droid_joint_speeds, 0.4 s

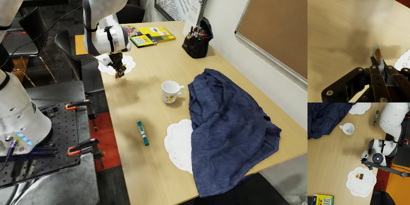R joints -3 43 35 -128 -73 155 69, 398 327 37, 11 3 -99, -39 92 -2, 9. Camera 252 -468 650, 30 62 -72, 93 -36 8

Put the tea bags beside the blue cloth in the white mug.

[-0.29, 0.00, 0.06, 0.01, 0.12, -0.04, -0.50, 1.00]
